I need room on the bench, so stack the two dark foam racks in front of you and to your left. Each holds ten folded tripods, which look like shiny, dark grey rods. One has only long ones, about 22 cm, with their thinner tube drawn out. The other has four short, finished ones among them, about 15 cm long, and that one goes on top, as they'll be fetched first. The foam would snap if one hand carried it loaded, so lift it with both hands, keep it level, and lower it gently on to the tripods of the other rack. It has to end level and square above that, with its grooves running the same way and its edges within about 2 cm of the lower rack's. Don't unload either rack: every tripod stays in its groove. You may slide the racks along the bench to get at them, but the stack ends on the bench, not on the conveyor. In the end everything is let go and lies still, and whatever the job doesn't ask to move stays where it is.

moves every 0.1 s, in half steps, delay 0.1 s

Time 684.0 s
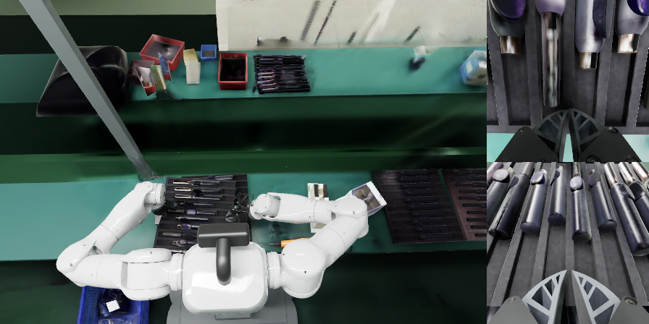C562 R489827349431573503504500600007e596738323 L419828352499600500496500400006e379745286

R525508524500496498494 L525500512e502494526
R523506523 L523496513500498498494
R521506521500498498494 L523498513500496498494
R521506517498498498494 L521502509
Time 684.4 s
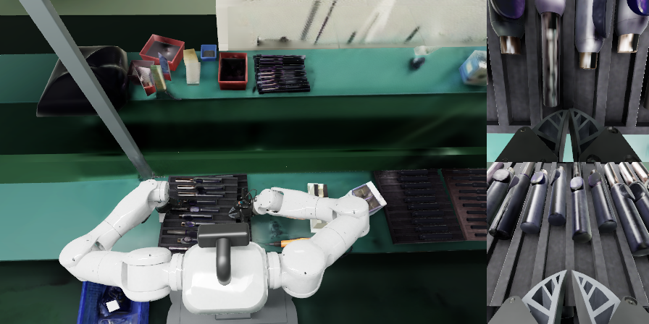C562 R493827353431573501501499600007e597737324 L422828354499600500499500400006e380745290

R519506515 L522500507e503494520
R519506515500498498494 L520500507500498498494e501490520
R517504517 L517498509
R519504517500498498494 L519500509500498498494
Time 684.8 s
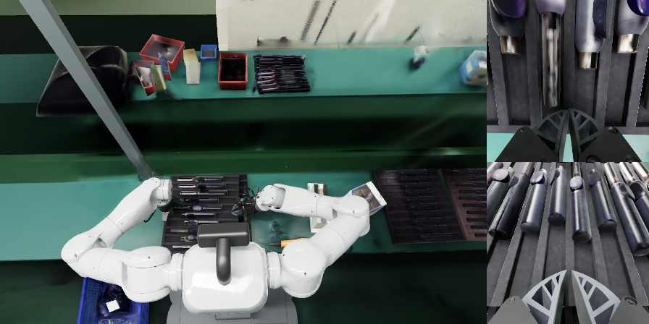C562 R495827356431573499499500600007e597736324 L425828355500600500502500400006e381745293

R519506515500496498494 L522500507
R519506515 L522500507500498500494
R519506515 L520500507e503494520
R519506513498498498494 L522502507500498498494e501490520
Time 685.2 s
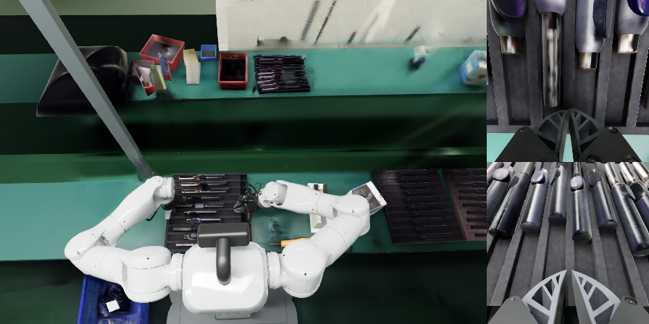C562 R498827359432573498497499600007e597735324 L427828357499600500504500400006e382746295

R519504515 L520498507
R519506515500498500494 L519498509
R519506513 L522500507500498498494
R521506513500498498494 L524502505
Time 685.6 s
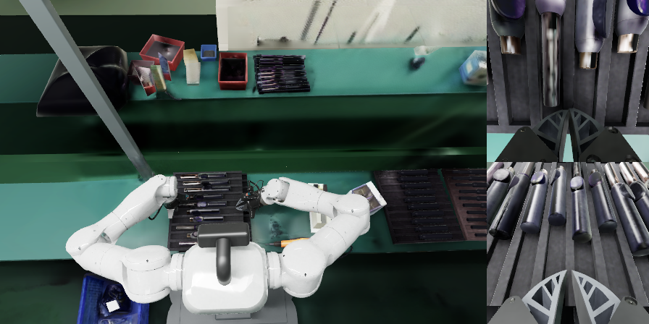C562 R500827362431572497495500600007e596734325 L430828358500600500505500400006e383745298

R521508511 L524504505
R521508509 L522504503e505496518
R518508507 L518502501500500498494e501490516
R516506507 L516500503
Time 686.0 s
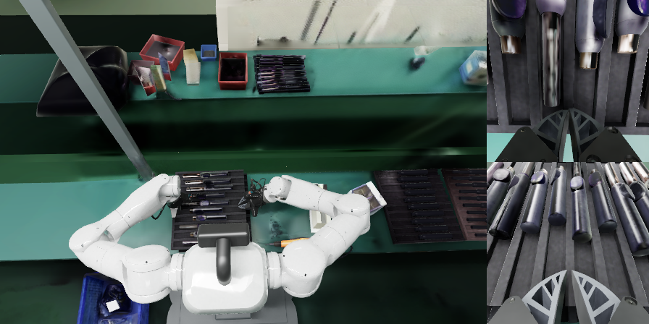C562 R503828364432573496494500600006e597734325 L433829359500600500507500400006e384745300

R516506507500500498494 L518502503
R518508505 L520504501
R516508503 L516502501
R514510501 L516504499500500500494
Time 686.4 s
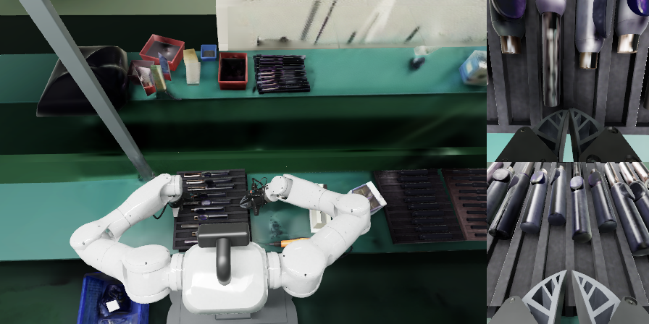C562 R505828365432573496493499600006e597734325 L434829360500600500507500400006e384745302

R514510501 L516506499
R516512501 L516506497e503494514
R514512501 L516506499e501492514
R512510501 L512502499
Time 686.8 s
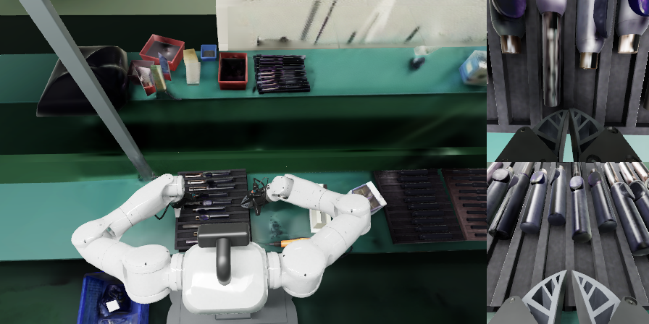C562 R506829365432573496493499600006e597734325 L436830360499600500508500400006e385745303

R510510501 L512504499
R510514499 L512508499
R508516499 L510510497
R508516499 L510512497
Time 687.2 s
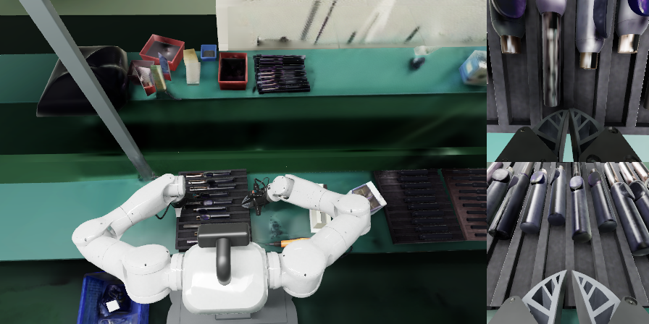C562 R507830365432573496493499600006e597734324 L436830360499600501508501400006e385745304

R508516497 L510512497
R508516497 L510510497
R506516498 L508510495
R506512498 L508508495
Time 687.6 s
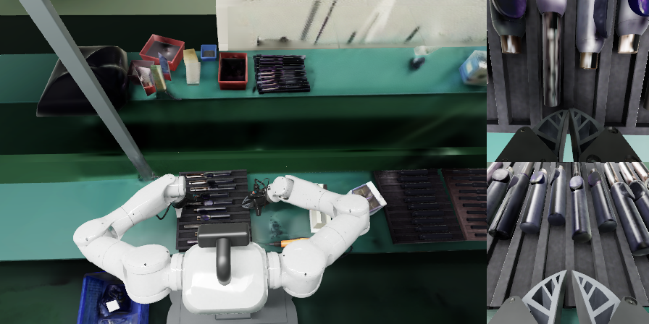C562 R507831365431573496493499600007e596735325 L437832360499600501508501400006e386746304

R506510498 L508506495
R506508498 L508504497
R508508499 L508504497
R506506498 L508502497
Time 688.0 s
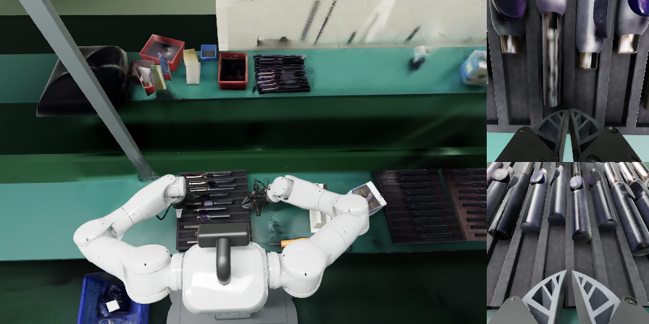C562 R507832365432573496493499600007e596735325 L437833360499600501508501400006e386746304

R506506498 L506502496
R504504498 L504500498
R504504498 L504500498
R504504500 L504500498
R504502500 L504500498
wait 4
R502502500498498500522 L502500500498500498522
R502502500498498500522 L502500500498500498522
R498500500500500500517 L496500502500500500517
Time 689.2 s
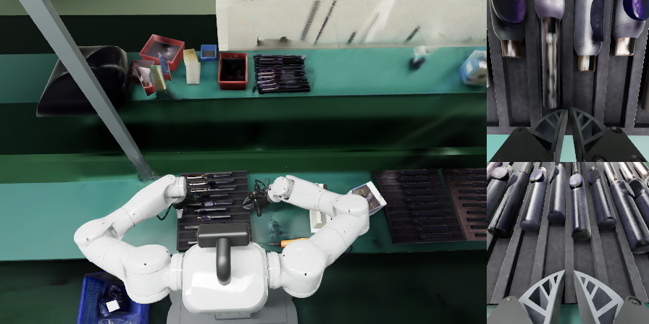C562 R508833365432573495493500600018e596735325 L438833360501600500507500400018e386746304

R492498498 L492502501
R494498496 L494500500
L494500500
hold
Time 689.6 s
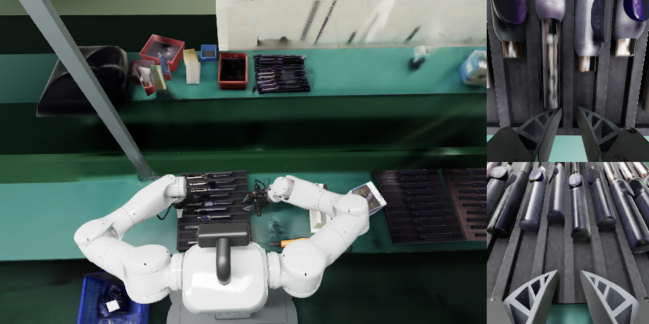C562 R508833365432573496494500600027e596735325 L438833360500600500507500400028e386746304

R500488500 L498490500
R500476500 L500478500
R504470502 L500470502
R506468504 L498468504
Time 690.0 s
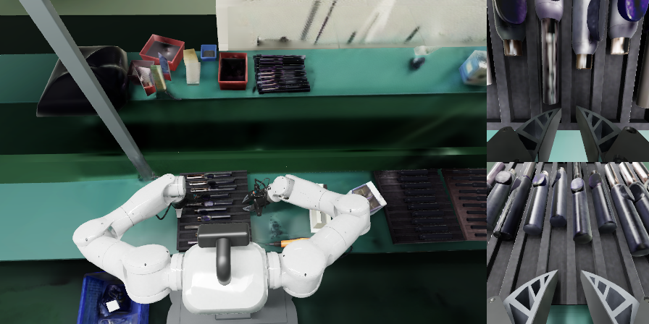C562 R508830365432573495493500600027e597734324 L437830360500600499507499400028e385745304

R506468504 L496468504
R508468504502500502531 L496468504502498500531
R512468505502500502531 L496468502502498500531
R514470505500500500519 L494470502500500500518e490474505
